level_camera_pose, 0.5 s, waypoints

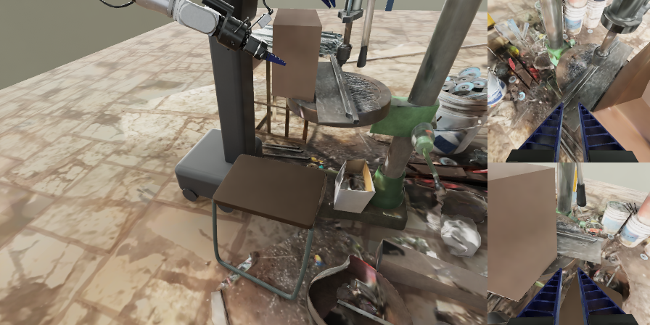R 117 318 914, 89 45 3, 9 -11 -99, 26. L 380 227 1335, 37 65 -67, -86 -5 -52, 25. Camera 498, -4 64 77, 100 6 0
R529580479589545503509489401026 L595557584537565433414495448025

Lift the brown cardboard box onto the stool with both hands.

R528572486583534544554467423000 L579561585498570429403482485000
